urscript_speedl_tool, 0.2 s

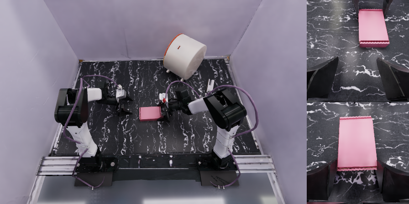R 26 833 417, -92 38 -3, -3 0 100, 85. L -141 811 454, 95 31 5, 6 -3 -100, 91. Camera 856, 0 86 51, 100 0 0

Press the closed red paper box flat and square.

speedl(in_tool([0.000, 0.000, 0.000, 0.00, 0.00, 0.00]), a=5) # right
rq_move(29) # right
speedl(in_tool([0.000, 0.000, 0.000, 0.00, 0.00, 0.00]), a=5) # left
rq_move(0) # left
